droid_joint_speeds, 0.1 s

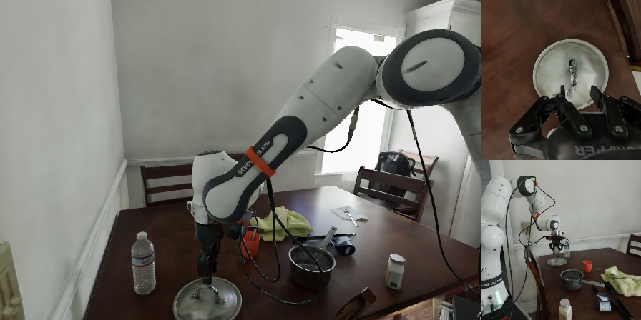R joints 10 27 5 -112 -2 140 -11, 592 163 125, -2 0 -100, -47 88 1, 49. Camera 179 566 581, 61 -77 -22, -78 -62 3

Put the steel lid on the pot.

[0.01, 0.15, -0.01, 0.04, 0.00, 0.10, 0.02, 0.44]
